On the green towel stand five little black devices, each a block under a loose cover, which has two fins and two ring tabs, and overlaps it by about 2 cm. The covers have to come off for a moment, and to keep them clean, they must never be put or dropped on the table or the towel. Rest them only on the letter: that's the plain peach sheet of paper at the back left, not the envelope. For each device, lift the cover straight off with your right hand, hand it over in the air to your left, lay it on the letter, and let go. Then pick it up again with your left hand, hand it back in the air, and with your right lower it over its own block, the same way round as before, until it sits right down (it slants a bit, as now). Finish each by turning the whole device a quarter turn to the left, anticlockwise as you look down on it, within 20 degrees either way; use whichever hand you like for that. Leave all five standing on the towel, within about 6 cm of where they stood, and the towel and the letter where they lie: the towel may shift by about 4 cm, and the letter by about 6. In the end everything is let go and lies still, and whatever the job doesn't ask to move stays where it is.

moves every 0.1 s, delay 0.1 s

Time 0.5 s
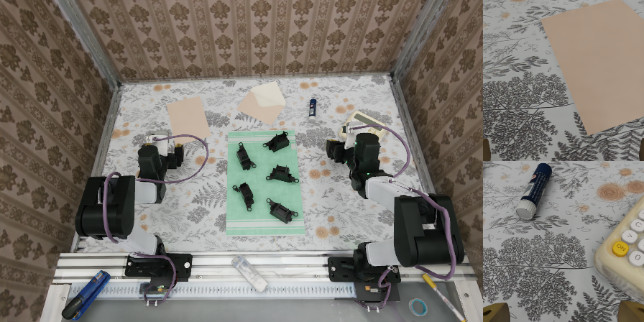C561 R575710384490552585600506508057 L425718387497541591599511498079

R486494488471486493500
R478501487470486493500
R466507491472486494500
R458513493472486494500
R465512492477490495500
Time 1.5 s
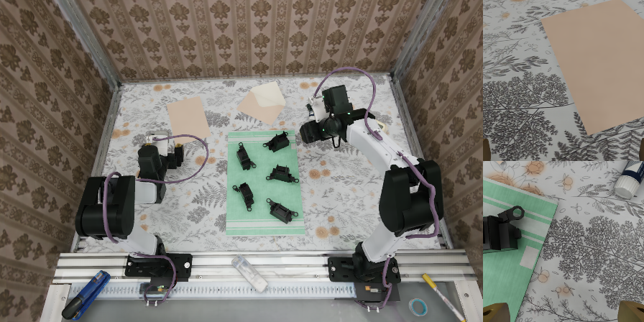C561 R550705388479587545593504536057 L425718387497541591599511498079

R468503499482496493500
R470504496480495493500
R474505493479495492500
R480505492481496493500
R486509487480497493500
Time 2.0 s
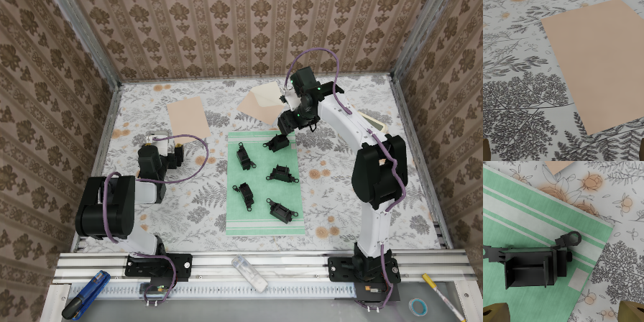C561 R533705394480594528590506544057 L425718387497541591599511498079

R490510485481497493500
R491510487482497493500
R495509485485498494500
R498510483486498495500
R499510482487498495500
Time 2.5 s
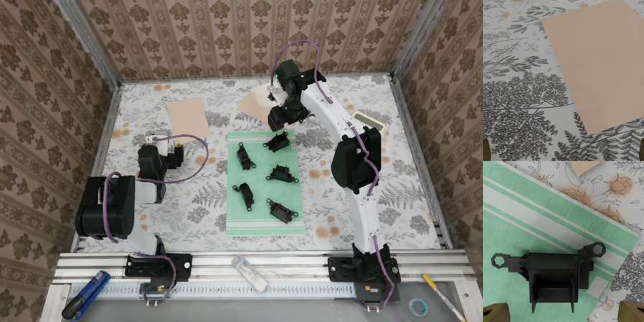C561 R527707396484598515588508547057 L425718387497541591599511498079

R498510487489498496500
R497511488489498496500
R498512487490498496500
R500512487490499497500
R501510486491499497500
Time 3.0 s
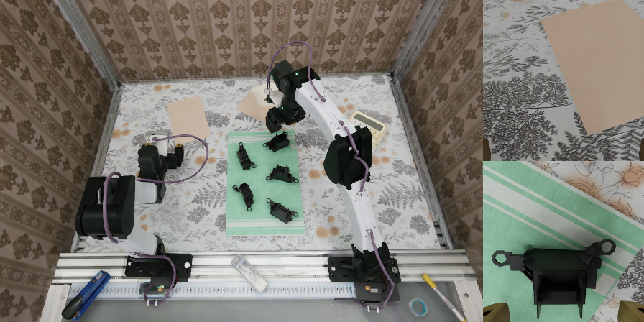C561 R526710395486599508588508547057 L425718387497541591599511498079

R501507488493499498500
R501505489494499498500
R501504489494499499500
R500504489494499499500
R501504489494499498500
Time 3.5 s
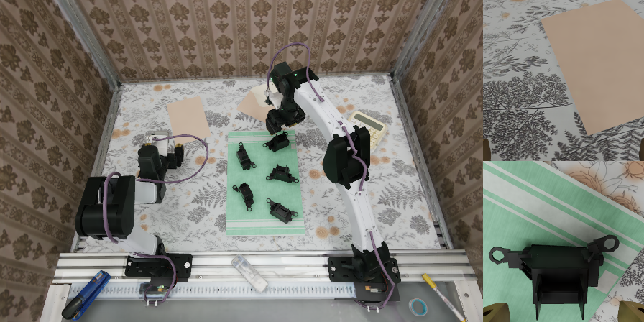C561 R526711394487599506588508547057 L425718387497541591599511498079

R500504491495499499500
R499503493497499499500
R499501496
R500500498
hold
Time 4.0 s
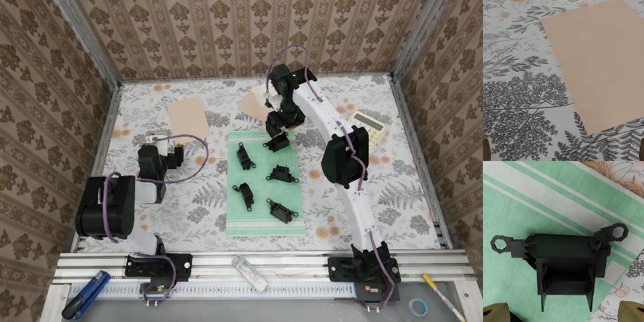C561 R526712392489599502588509547057 L425718387497541591599511498079

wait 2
R500505501500501501500
R500510501
R500510501
R500510504503502501500
R499506507505503502500
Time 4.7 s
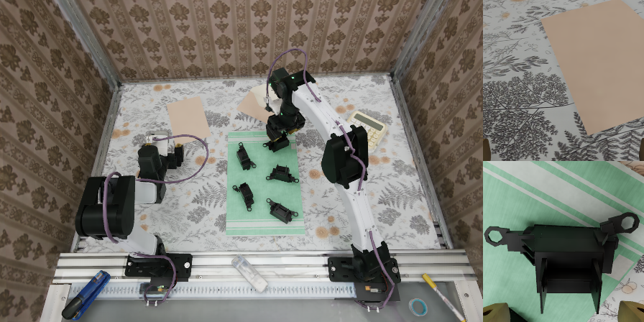C561 R527715390490599497588510547057 L425718387497541591599511498079

R499505508506503503500
R498498510508503504500
R498491512509504504500
R498487512509504505500
R498484512510504505500
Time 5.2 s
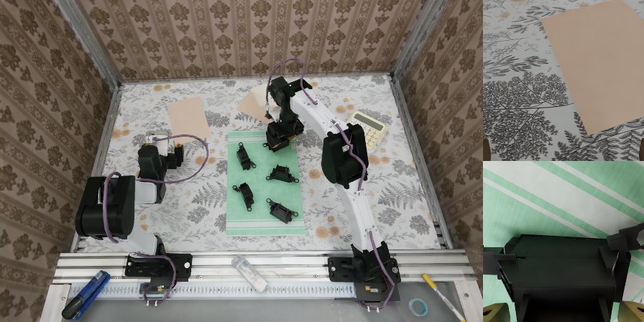C561 R527724389491599495588510547057 L425718387497541591599511498079

R498483510509504504500
R498481510508504504500
R499479511508503504500
R499479510508503504500
R498479509508503504500
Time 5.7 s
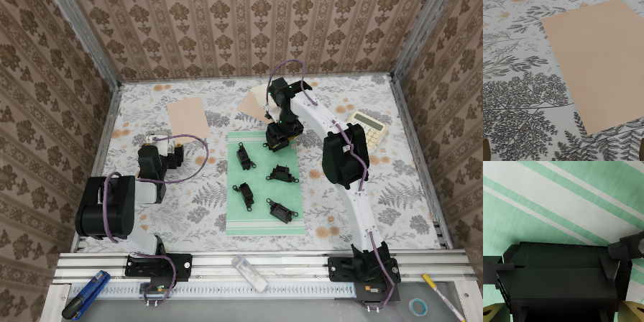C561 R527725389490599497588510546057 L425718387497541591599511498079

R498479509508503503500
R499481507506503503500
R500488505504502502500
R501497503
R501503501
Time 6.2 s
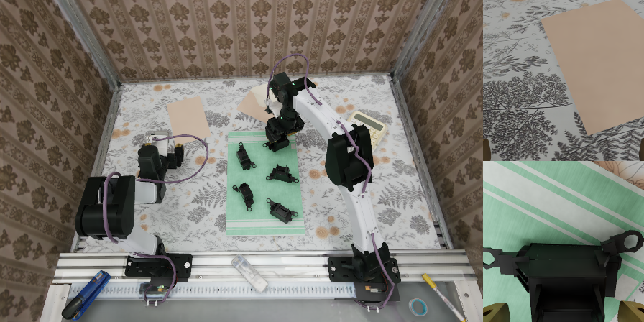C561 R526719391487599503589510545057 L425718387497541591599511498079

R502504500
R502504499
R502503500
R502503500
hold
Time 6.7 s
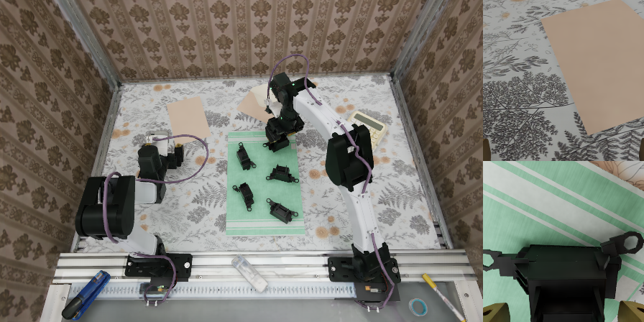C561 R526719391487599503589510545057 L425718387497541591599511498079

hold
hold
hold
hold
R499501499500500500460
R499501499500500500460
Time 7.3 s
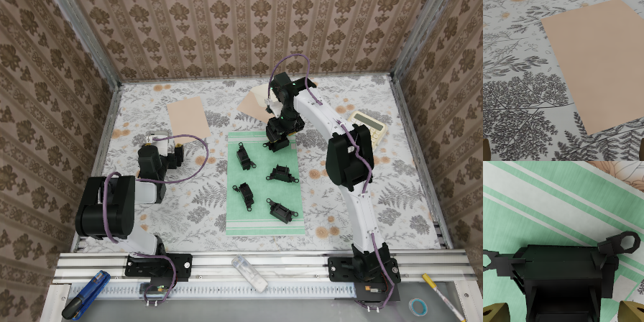C561 R526719391487599503589510545047 L425718387497541591599511498079

R499501499500500500464
R500501500500500500470
R500501500500500500470
R500501500500500500470
R500497500
R499493500501500500490
R499486501503500501490
R499479501505500502490
R499467501507500503490
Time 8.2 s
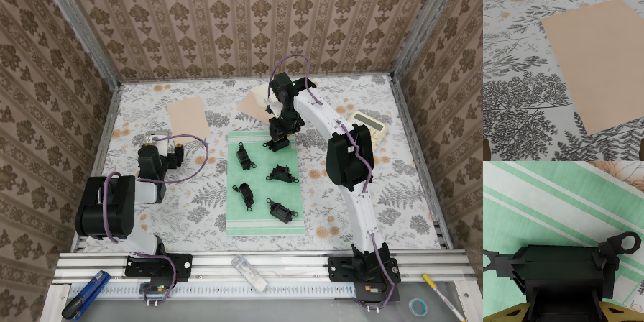C561 R526719391487599503589510545031 L425718387497541591599511498079

R499456502510500504490
R499446502512500505490
R499442501513500506490 L500499500
R499455500510500504490
R499467500505500506490 L500491500
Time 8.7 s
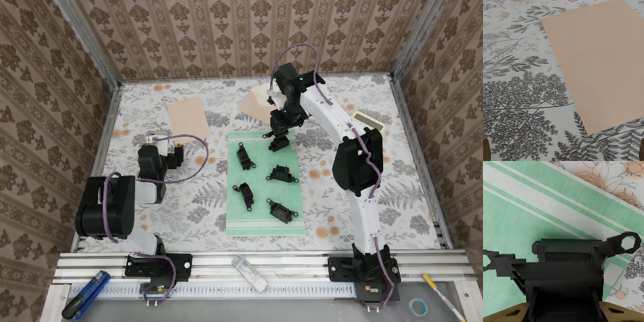C561 R526705392482597514588510546031 L425718387497541591599511498079

R499477500500500508490 L500483500
R497479500495500514490 L504468500501503499500
R495475500493501520490 L508453503504506498500
R495481499493500516490 L508461505504506498500
R490488495491499516490 L516464504503511496500
